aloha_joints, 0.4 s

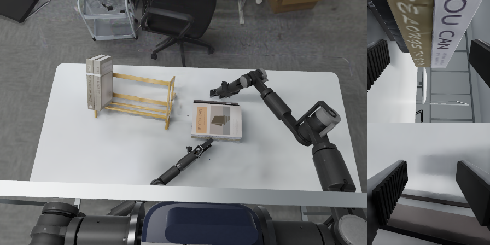R joints -25 85 21 -36 67 61 27, 676 -128 29, 24 24 -94, 2 -97 -24, 48. L joints -71 -90 146 -96 -46 -8 -30, 394 -90 94, 65 -76 -1, 2 0 100, 72. Camera 62 51 1269, 34 0 -94, 3 -100 1
[-1.248, -1.572, 2.557, -1.670, -0.804, -0.135, -0.521, 0.97, -0.437, 1.490, 0.359, -0.622, 1.173, 1.057, 0.474, 0.65]

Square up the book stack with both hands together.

[-1.137, -1.749, 2.363, -1.744, -0.622, 0.242, -0.460, 0.82, -0.435, 1.488, 0.364, -0.619, 1.193, 1.091, 0.468, 0.67]
